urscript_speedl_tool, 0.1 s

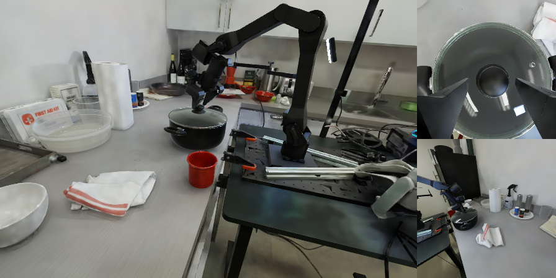R -19 215 728, -33 92 21, 55 0 83, 69. Camera 377, 4 45 89, 100 -8 0

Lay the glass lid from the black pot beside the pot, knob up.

speedl(in_tool([-0.005, 0.005, 0.018, 0.00, 0.00, 0.00]), a=5)
rq_move(51)
